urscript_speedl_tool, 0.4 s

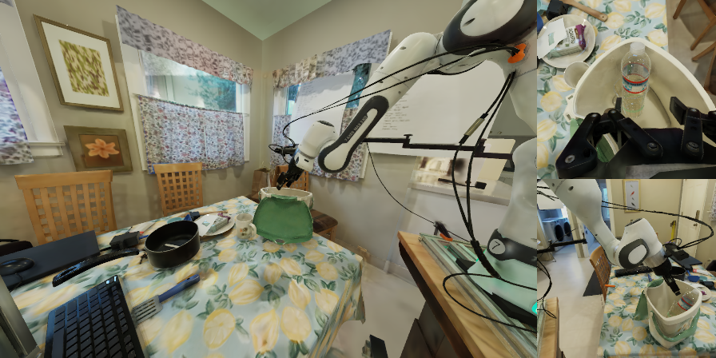R 83 232 716, -38 86 34, 70 3 71, 72. Camera 477, 1 26 97, 100 -4 0

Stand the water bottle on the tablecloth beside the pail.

speedl(in_tool([0.001, -0.001, 0.000, 0.00, 0.00, 0.00]), a=5)
rq_move(48)
